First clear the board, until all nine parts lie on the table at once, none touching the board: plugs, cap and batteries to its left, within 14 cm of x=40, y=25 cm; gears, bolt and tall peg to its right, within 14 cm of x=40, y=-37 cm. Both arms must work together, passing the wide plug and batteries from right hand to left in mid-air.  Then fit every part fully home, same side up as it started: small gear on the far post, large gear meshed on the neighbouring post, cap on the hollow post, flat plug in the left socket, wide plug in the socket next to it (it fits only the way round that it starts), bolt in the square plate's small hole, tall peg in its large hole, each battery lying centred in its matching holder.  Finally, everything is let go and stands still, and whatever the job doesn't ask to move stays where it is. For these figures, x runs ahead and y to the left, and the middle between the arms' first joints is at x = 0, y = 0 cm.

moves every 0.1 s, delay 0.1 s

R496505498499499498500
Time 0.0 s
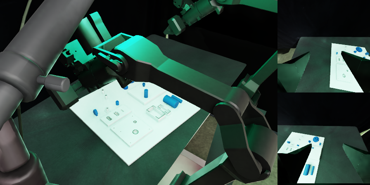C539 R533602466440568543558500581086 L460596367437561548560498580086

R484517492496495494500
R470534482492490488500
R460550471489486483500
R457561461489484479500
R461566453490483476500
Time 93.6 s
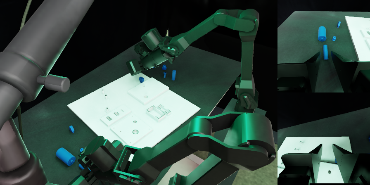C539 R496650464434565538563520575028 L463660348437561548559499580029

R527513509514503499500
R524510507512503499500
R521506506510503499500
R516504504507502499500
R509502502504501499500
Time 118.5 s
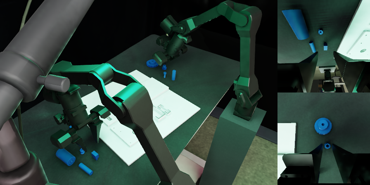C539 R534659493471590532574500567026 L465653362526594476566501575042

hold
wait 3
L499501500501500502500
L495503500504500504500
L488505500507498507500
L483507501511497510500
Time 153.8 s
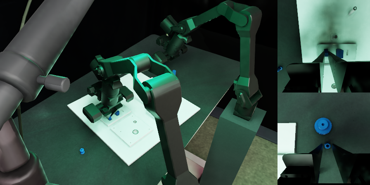C539 R534659493471590532574500567026 L474661402485598515572500569014

hold
hold
hold
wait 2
L500494500
L500488500
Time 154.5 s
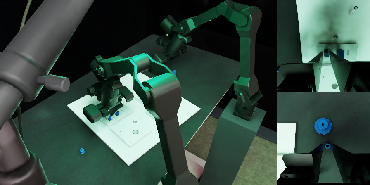C539 R534659493471590532574500567026 L474661402486598515572500569018

L500489500
L500491500500500500507
L500491500500500500507
L500493500
L500498500
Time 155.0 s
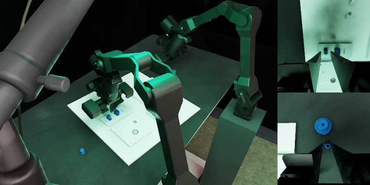C539 R534659493471590532574500567026 L474656402485598515572500569025

hold
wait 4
L494500492500499500500
L478501473502495501500
L463503449503491503500
L458505431503489504500
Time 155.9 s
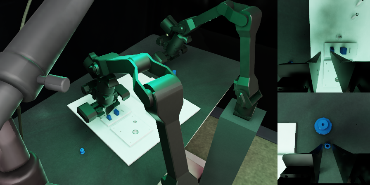C539 R534659493471590532574500567026 L468656395484597516569500572025

L463507425503488505500
L474506433503489504500
L487505456502493503500
L496502483
L499500497
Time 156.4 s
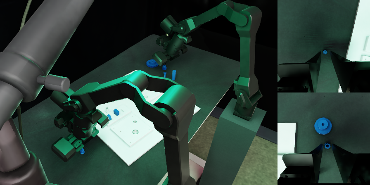C539 R534659493471590532574500567026 L455659366475595517556500583025

hold
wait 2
L500504501
L499508501
L500511500
L500510499
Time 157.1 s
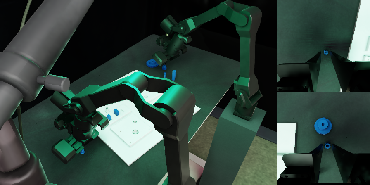C539 R534659493471590532574500567026 L455661366474595517556500583025

L500510499
L501507500
L500506500
L500505500
L500503500500500500475
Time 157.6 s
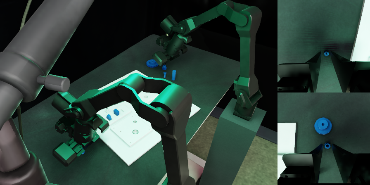C539 R534659493471590532574500567026 L455664366474595517556500583025

L500501500500500500475
L501501499500500500489
L501501499499500499491
L500501500499500499491
L500501500500500500491
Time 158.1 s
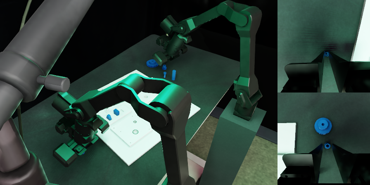C539 R534659493471590532574500567026 L455664366475595517556500583010

L500495499
L501489499
L500484500
L500485501
L500492501
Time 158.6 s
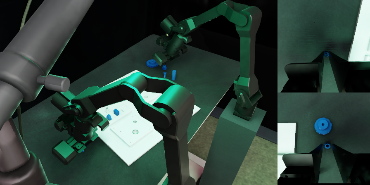C539 R534659493471590532574500567026 L455660366475595517556500583010

L499497500
hold
hold
L500498507
L501496525500503500491
L504494549500506499491
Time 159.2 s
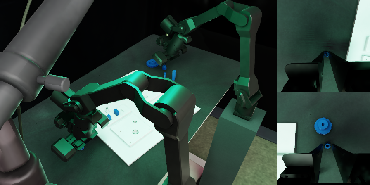C539 R534659493471590532574500567026 L455659368475595518557500582010

L510492568500508499491
L519493578500509500491
L528495580500509500491
L533497573500509500491
L531499558500507500491
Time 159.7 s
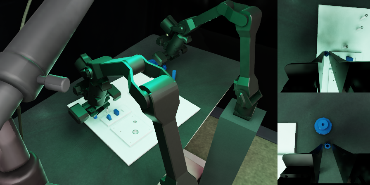C539 R534659493471590532574500567026 L464656403478595521569500573010

L522500535500504500491
L508500513
hold
hold
hold
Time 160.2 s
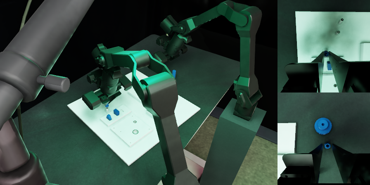C539 R534659493471590532574500567026 L471656415479595522572499569010

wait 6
L500502500
L500503500
L499504500501500501491
L500504500
L500504500
L500503500
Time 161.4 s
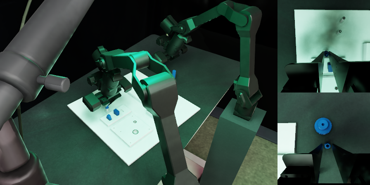C539 R534659493471590532574500567026 L471658415479595522572500569010

L499502501
L500503500
L500504500
L500504500
L500502500
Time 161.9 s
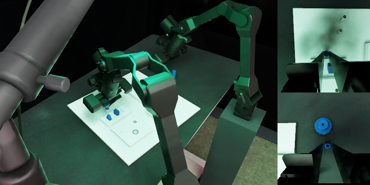C539 R534659493471590532574500567026 L471660415479595523572500569010

hold
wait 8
L500501500500500500514
L500501500500500500514
L500501500500500500513
hold
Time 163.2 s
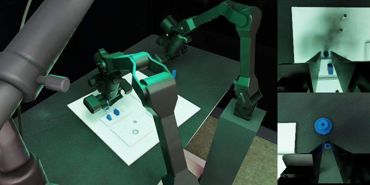C539 R534659493471590532574500567026 L471661415479595523572500569025

L500498501
hold
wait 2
L500493500
L500488499
L500484500
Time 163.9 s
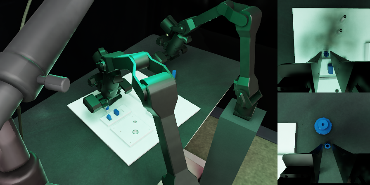C539 R534659493471590532574500567026 L471659415479595523572500569022

L500487500500500500518
L500490500500500500518
L500495499500500500508
L500498500
hold
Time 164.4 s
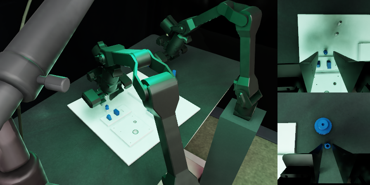C539 R534659493471590532574500567026 L471654415478595523572500569040

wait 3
L495497493
L482489474501500500500
L468479449503501501500
L462474427505501502500
L465472413505501503500
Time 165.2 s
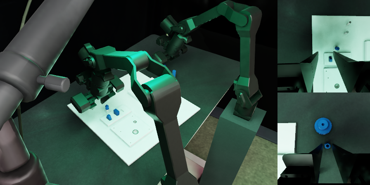C539 R534659493471590532574500567026 L462648401478594526572498569040

L475474407505501505500
L487479411505501507500
L498486422504501507500
L504491441503501507500
L505495465502501505500
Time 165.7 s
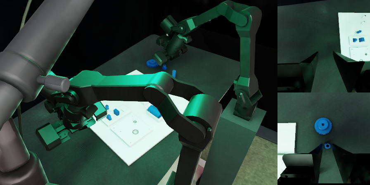C539 R534659493471590532574500567026 L453637359469589534573499568040

L503498487
L501499498
hold
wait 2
R501504500
R501507500
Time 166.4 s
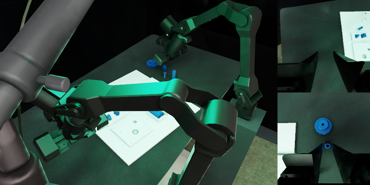C539 R534659493471590532574500567026 L454636353467587536574500568040

R501509500
R500507500
R500505500
R499504501
R499504500500500500474
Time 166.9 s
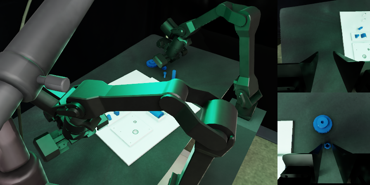C539 R534662493471590532574500567026 L454636353467587536574500568040

R500501500501500500474
R501501499500500500487
R500501499500500500489
R500500500500500500489
R500501500500500500489
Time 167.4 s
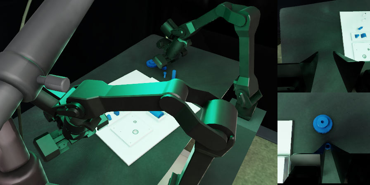C539 R534663493471590533574500567012 L454636353467587536574500568040

R500494500
R501488499
R500484500
R499485500
R499492500
R500497500
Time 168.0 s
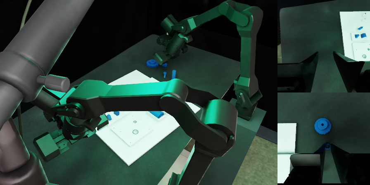C539 R534658493471590533574500567012 L454636353467587536574500568040

hold
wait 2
R495499500500499500490
R483497498500496500490
R467495494500493500490
R451493489500489500490
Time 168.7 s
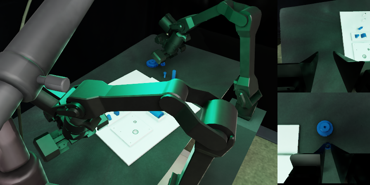C539 R530657493470590532572500569012 L454636353467587536574500568040

R439492482500487500490
R431491474500485500490
R426493463500483500490
R426494455501482500490
R429496446500482500490
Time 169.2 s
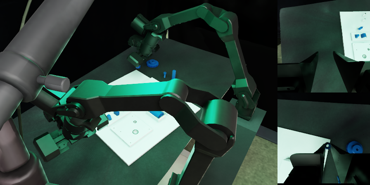C539 R497654480463590523552500585012 L454636353467587536574500568040

R435498442500483501490
R443499439500484501490
R453501442500486500490
R464501448500488500490
R475501460500491500490
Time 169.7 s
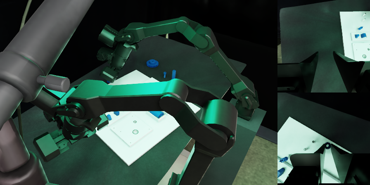C539 R468654451458590512526499596012 L454636353467587536574500568040

R486502476500495500490
R495500491
hold
hold
hold
